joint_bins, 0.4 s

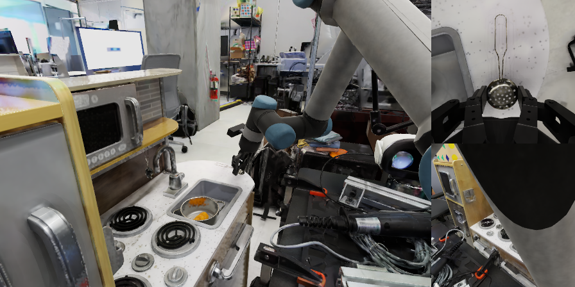R joints -226 -38 106 -174 -81 -30, 576 -342 51, 31 -9 -95, -25 -97 0, 41. Camera 291 439 482, 42 -83 -37, -89 -45 0

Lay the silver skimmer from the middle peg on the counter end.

128 128 128 129 128 128 5
